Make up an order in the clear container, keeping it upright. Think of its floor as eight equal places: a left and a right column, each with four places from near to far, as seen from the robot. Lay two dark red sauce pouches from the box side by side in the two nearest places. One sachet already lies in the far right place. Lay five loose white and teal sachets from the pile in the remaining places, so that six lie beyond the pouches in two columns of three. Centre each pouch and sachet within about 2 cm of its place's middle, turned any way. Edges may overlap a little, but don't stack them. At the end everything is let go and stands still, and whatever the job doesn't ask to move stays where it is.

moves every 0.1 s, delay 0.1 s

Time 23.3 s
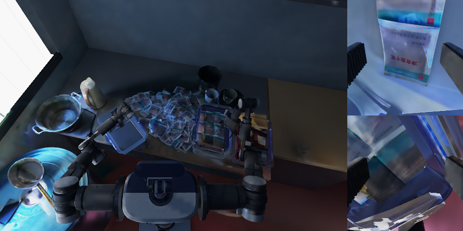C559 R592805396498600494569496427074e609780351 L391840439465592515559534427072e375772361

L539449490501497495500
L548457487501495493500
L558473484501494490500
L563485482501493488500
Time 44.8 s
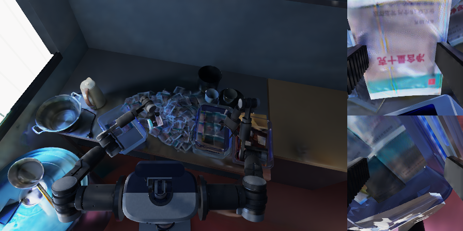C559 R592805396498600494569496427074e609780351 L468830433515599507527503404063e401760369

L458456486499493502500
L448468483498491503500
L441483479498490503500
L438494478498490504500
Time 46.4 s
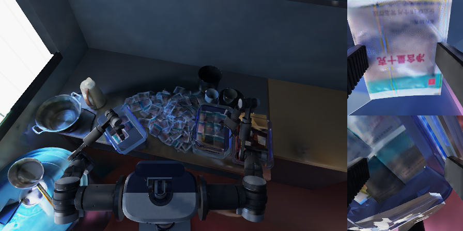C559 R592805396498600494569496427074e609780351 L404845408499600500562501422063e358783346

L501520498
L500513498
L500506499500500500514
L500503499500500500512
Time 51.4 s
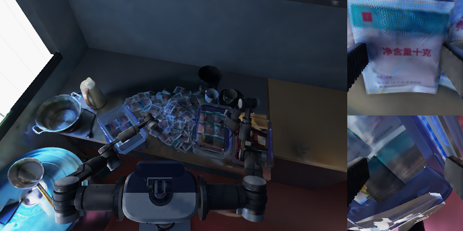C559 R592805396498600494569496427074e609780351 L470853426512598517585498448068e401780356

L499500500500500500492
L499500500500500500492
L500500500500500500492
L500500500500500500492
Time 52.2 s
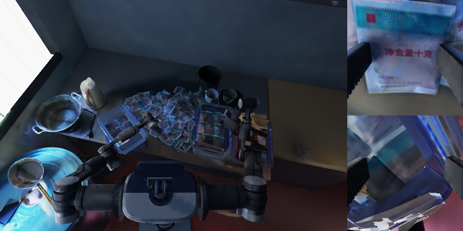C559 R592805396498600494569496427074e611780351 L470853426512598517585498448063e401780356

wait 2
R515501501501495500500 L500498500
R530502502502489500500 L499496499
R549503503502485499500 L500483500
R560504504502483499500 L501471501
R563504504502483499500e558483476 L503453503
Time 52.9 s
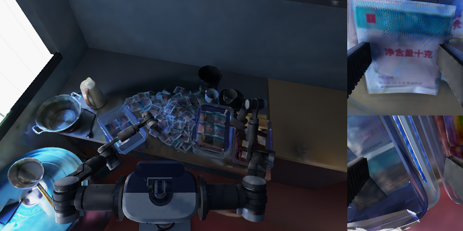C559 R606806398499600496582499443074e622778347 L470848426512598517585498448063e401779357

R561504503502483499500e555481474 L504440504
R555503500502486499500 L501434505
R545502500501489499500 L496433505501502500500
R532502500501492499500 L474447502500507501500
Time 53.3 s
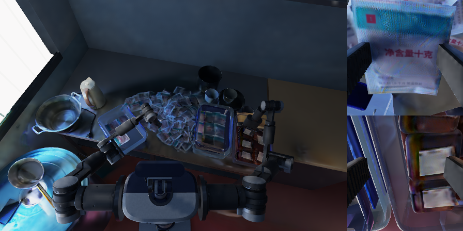C559 R628807400500600500594500465074e640772339 L469825426512598516585499448063e400771363

R523501500501494500500 L455460500499510502500e463481513
R512501500 L439481499498511503500e452490507
R505500499 L433493498498512503500
L432503496498511503500
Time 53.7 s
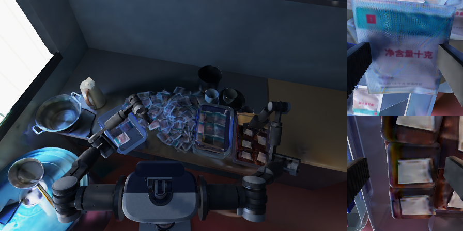C559 R636808400500600501596500472074e646770335 L451811425511599512575499434063e388764367

L433507496498511503500
L444526495498509503500
L455544496499506503500
L474557496498503502500e486528478
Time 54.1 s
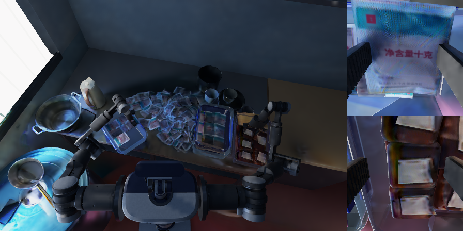C559 R636808400500600501596500472074e646770335 L427818423509599508564501423063e371767363

L489561497e499530479
L499554496
L499545496
L500535497
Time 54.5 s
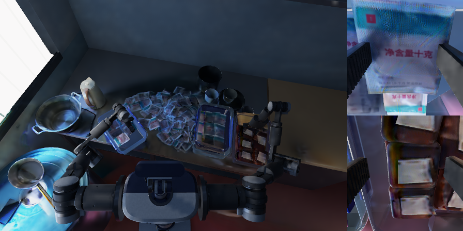C559 R636808400500600501596500472074e646770335 L422840423508599507563500422063e368776356

L500528497
L500519498
L500513498
L500507499500500500514
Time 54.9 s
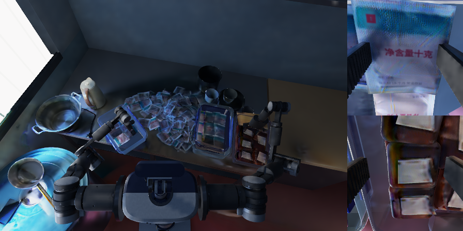C559 R636808400500600501596500472074e646770335 L422850423508599506563500422063e368780353

L500503499500500500512
L500501500500500500510
hold
hold
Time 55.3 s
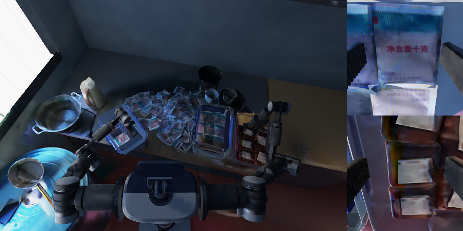C559 R636808400500600501596500472074e646770335 L422851422508599507563500422072e368780353

hold
R499511489 L500485499
R498522477500501500500 L499469499
R498531468 L499450501
R498534464 L498439501
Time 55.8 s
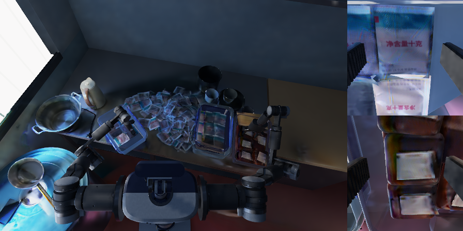C559 R635813394500600502596501471074e647775329 L422843421508600506562500422073e368778355

R498538470 L500434502501498500500
R499540479499501499500 L500434501501496500500
R499534488 L508439499499485499500e522485516
R499528494 L514446496498474499500e534489515
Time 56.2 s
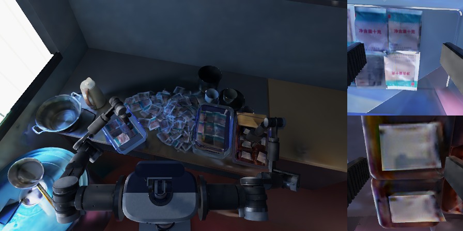C559 R634828385501600501596500471074e647783316 L421818420506600505569500427073e370770361

R500522498e502503490 L524463493497470498500
R500519498e503501491 L524478493496468499500
R501510498499500500492 L524485492495467499500
R500503499499500500492 L523486492496467499500
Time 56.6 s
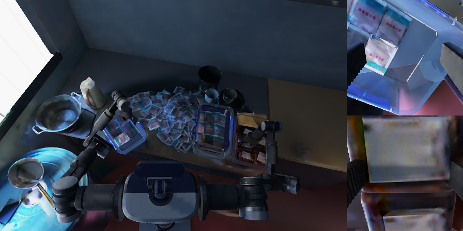C559 R634836384500600502595500470073e647785312 L428804417505600502594496467073e383767365

R500500500500500500483 L523486492496467499500
R500500500500500500483 L524486491495467499500
R500500500500500500483 L524486491495466499500
R499500500500500500483 L524486492495466499500
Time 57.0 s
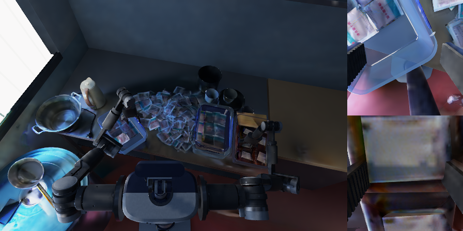C559 R634836384500600501595500470063e647785312 L436799413505600498598495520073e397767365

R500500500500500500492 L523487491495467499500e523492501
R500500500500500500492e505496498 L523486491495468499500e518492501
R500500500500500500492e506495498 L517488494497472500500
L517489494497476499500
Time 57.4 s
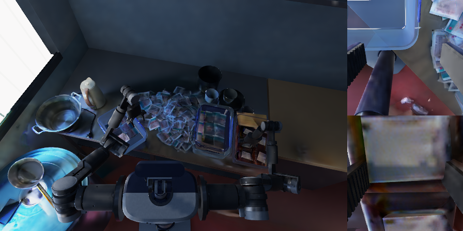C559 R634836384500600501595500470063e648785312 L444794410508600495576497565073e407764365

L514492495497482499500e505495502
L510495496498488499500e496495504
L501497500500494501500
hold
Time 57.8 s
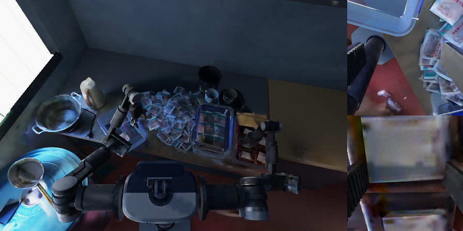C559 R634836384500600501595500470063e648784312 L449791408510599493558500582073e411763365

hold
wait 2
R500486500
R500471500
R499454508
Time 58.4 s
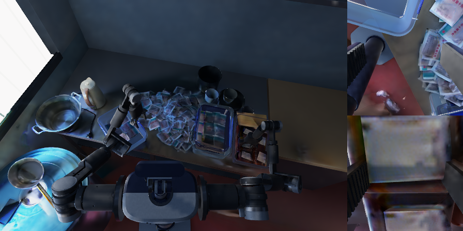C559 R634833383500600500596500470063e649782314 L449791408510599493557500582073e411762366

R497442514
R488436519502498500490
R480436520502496500490
R460452517503492500490
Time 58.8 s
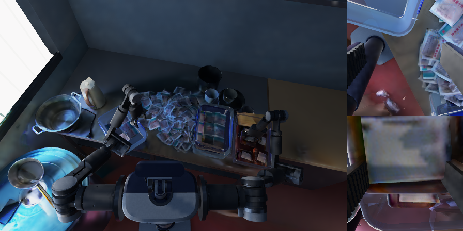C559 R631810387501600500596499472063e649774326 L449791408510599493557500582073e411762366

R442468514504488501490
R432485508504485501490e473499529
R430495506504484501490e472502524
R430500503503483501490
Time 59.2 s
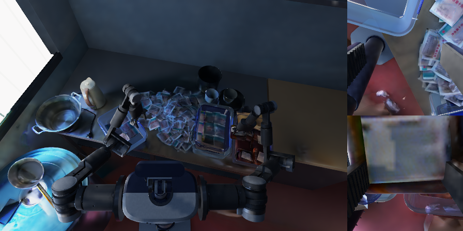C559 R608800391500600504599501488063e640770340 L449791408510599493557500582073e411762366

R429500502503484501490
R429500502503484501490e493475522
R437500501503484499490
R431500503503484500490
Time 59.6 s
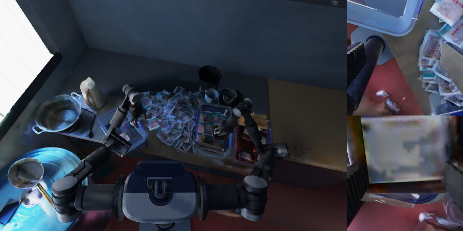C559 R579801391497600507599502511063e632766349 L449791408510599493557500582073e411762366

R429500502503483500490
R427500501503483501490
R427500501503484501490
R427500501503484501490
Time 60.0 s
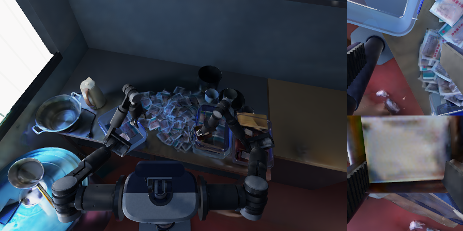C559 R551801392495599510594502533063e613766359 L449791408510599493557500582073e411762366

R427500500502484501490
R428501500502484501490
R428501500503484501490
R428502502503485502490
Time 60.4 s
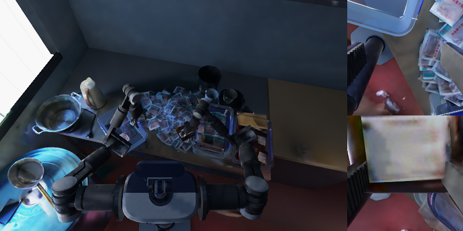C559 R522802393491599513585501553063e593764365 L449791408510599493557500582073e411762366

R429503503503486502490
R430505504503487503490
R429506505504487503490
R432508507504488504490
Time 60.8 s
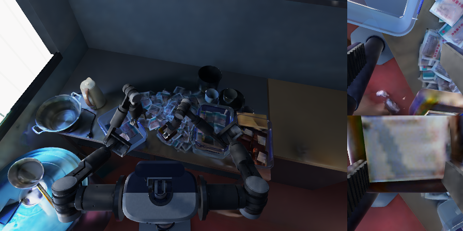C559 R493804396485598515572501569063e574761366 L449791408510599493557500582073e411762366

R433509508504489504490
R444509508503491503490
R451507505502492503490
R465505504502495503490
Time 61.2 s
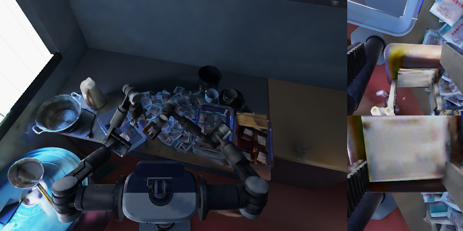C559 R468808400477596518561500579063e559759364 L449791408510599493557500582073e411762366

R475503502501496502490e489490500
R488502501e496491503
R497499502
R500499500
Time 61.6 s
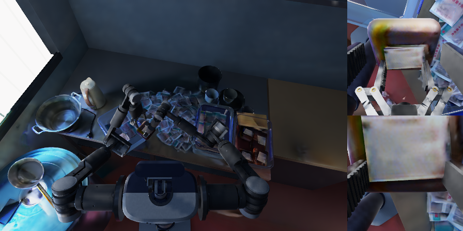C559 R459810401474595518557500582063e554756364 L449791408510599493557500582073e411762365

hold
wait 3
L501514499
L502527499
L502530497
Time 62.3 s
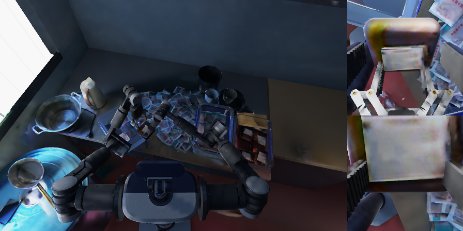C559 R459810401474595518557500582063e554756364 L450794408510599494557499582073e410764365

L502526497e479511498
L502523497e476507501
Re504493505 L495521499
Re504493504 L498512499499500500492
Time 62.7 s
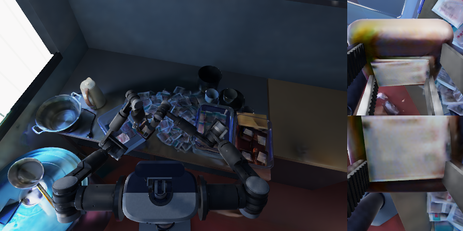C559 R459810400474595518557500582063e554756364 L451804408510599494557499582073e404768364

R501499503 L499505499499500500492
L500501499500500500483
L500501500500500500483
L500501500500500500483
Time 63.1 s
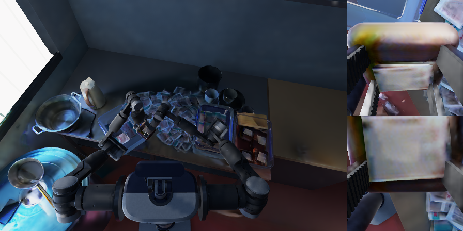C559 R460810401475595518557500582063e555754364 L451805407510599494557499582063e403770363

L500501499500500500483
L500501499500500500492
L500501500500500500492
R500500500500501500514 L500501500500500500492
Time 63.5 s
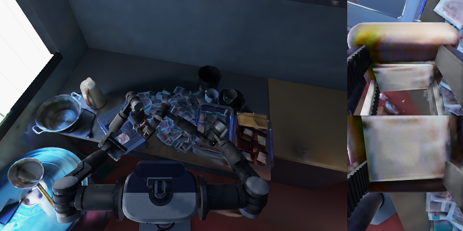C559 R460811401475595518557500582063e555754365 L451805407510599494557499582062e403770363

R501499500500501500513
R500499500500500500510 Le489495505
Le489495505
L496500502
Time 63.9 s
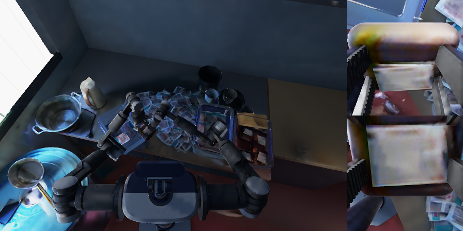C559 R459810401475595518557500582073e555754365 L451806407510599493557500582063e401770363

hold
hold
R510488494
R518475489
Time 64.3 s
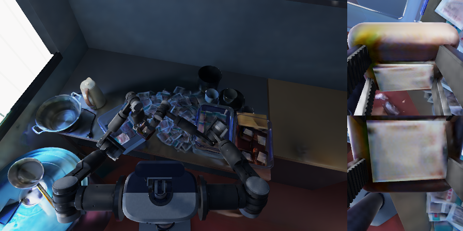C559 R460809400475595518557500582073e556754365 L451806407510599493557500582063e400769364

R533475490499503499500 L485504498496503500490
R547482492498507497500 L470508495492506500490e471494506
R560491495497509496500 L452512494489507500490e461492506
R567497496496511495500 L438514494486510500490
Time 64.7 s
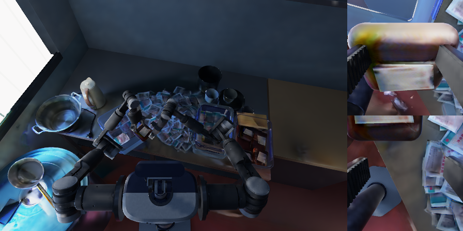C559 R475800395478596517562500578073e565753368 L443808405510598485563506578063e394768365

R570500497495512495500 L435517493485510500490
R570501495495512495500 L437519493485509501490
R571502495496514496500 L451527492489506501490
R570502494496514497500 L465534492492504501490e487508493
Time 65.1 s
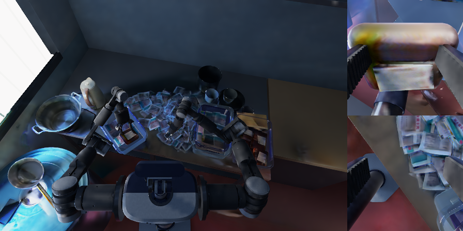C559 R503800392488598513575501566073e582756369 L419816402506593464574520564062e380765366

R571502492496514497500 L481542491495503500490e495517489
R571502491497515497500 L493546490
R571503489498515498500 L498543490
R571503488497516499500 L499539491
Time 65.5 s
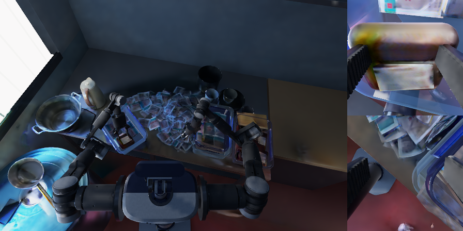C559 R532800388494599509587501549073e603758366 L412833399505591459576523560062e377770362

R571504488497516499500 L500530493
R571504488498516499500 L500522494
R572503487498517499500e606404469 L501517496
R586499491498518495500 L501515497
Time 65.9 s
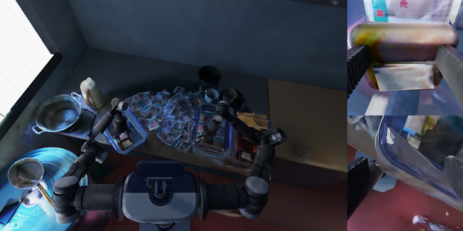C559 R557802382494600505596505528073e632749356 L412844397505591459576524560063e377775359

R582499491498517496500 L501509498500500500514
R576500489498517498500e552456445 L500504498500500500513
R575501488498517498500e544473442 L500502499500500500510
R574502488498517498500
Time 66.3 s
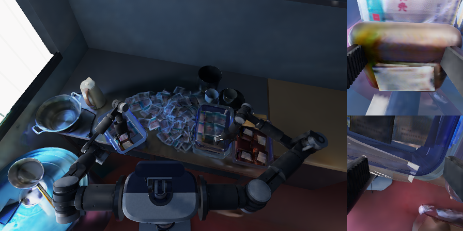C559 R588802377498600503600502505073e660724337 L412847397505591458576524560072e377776358

R570506489499515499500
R568509491499514500500
R560510492499512500500
R552510494499510499500
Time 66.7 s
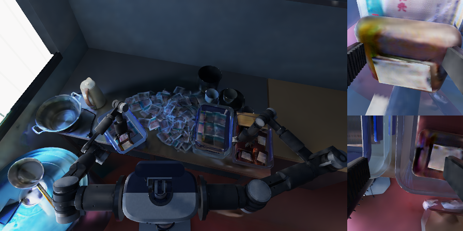C559 R616805374499600502599501485073e671720316 L412847397505591458576524560073e377776358

R537508495499507499500
R526505496500505500500
R513503498
R505501499
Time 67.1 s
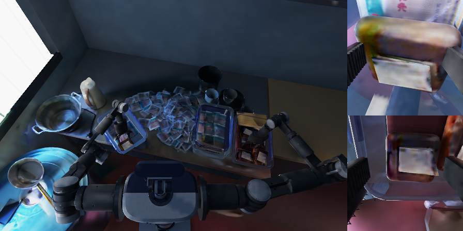C559 R629807373500600501597500477073e675719306 L412847397505591458576524560073e377776358

hold
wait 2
R499512491500501500500 L501484502
R497525481500502500500 L502468504
R497534473499503500500 L504450508
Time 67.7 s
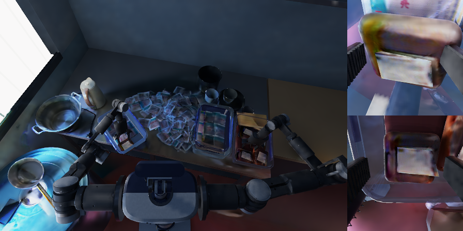C559 R629810371499600502597501475073e675719304 L412844397504591458576524560073e378775359

R496537471499504500500 L504439509
R498538477 L510436512502499500500
R499538484 L515437512504498500500e519479514
R500531491 L529443513508495499500e526486510
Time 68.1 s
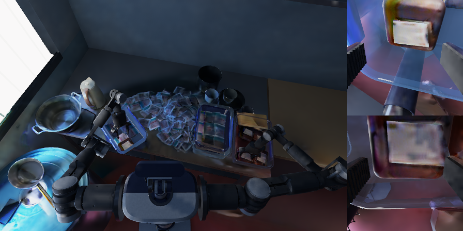C559 R628825363499600502596501471073e676720299 L414820400504591459575524561073e380767365

R500525495 L543449513511493499500
R500521498 L551458511514492499500
R500518498 L556465511515490499500
R500510498499501500492 L551472509514492500500
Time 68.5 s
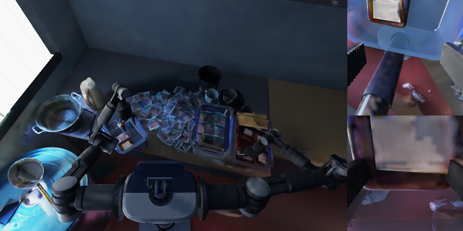C559 R628835361500600501596501471073e676721301 L431800405508597475566513574073e391762368

R499503499499501500492e499496505 L546476507512494500500
R500501500500500500483e499494504 L534483505509495500500e512491504
R501499501500499500483 L524488504506496499500e502490505
R500499501500500500483 L509493503503498500500
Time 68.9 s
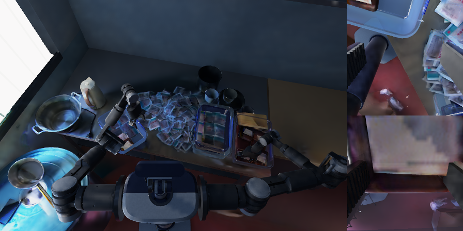C559 R628837361499600501596501471064e675721302 L448792408510599491558501582073e401760368

R500500501500500500483 L502497501
R500501499500500500492
R500500500500500500492
R500500500500500500492
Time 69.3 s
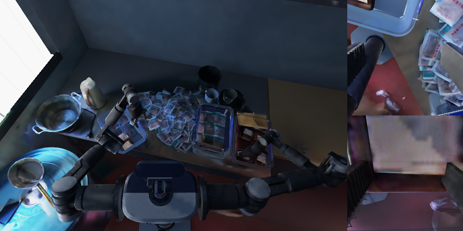C559 R628837361499600500596501470063e675721302 L449791408510599493557500582073e400759369

hold
R500484500
R500469500
R498451508
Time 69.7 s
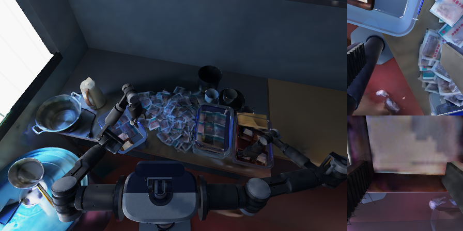C559 R628833360500600500596500471063e676720302 L449791408510599493557500582073e400759369

R496438515
R485434523503498500490
R475436525503495500490
R454455524503490501490
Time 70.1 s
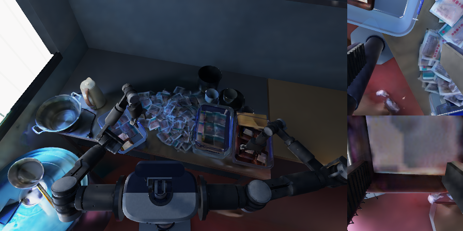C559 R624810364500600499596499472063e675716304 L449791408510599493557500582073e400759369

R437473524504486501490
R430489519504483500490
R429496518504482500490
R430498517504482500490
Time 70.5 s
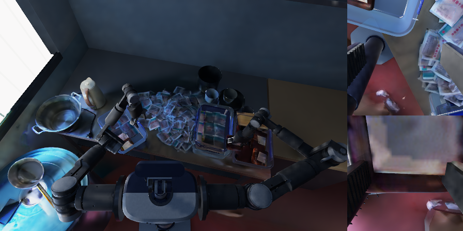C559 R599800372498600504600502491063e667710324 L449791408510599493557500582073e400759369

R428500516503482500490
R427502514503482500490
R426503514503483500490
R426503513502483501490
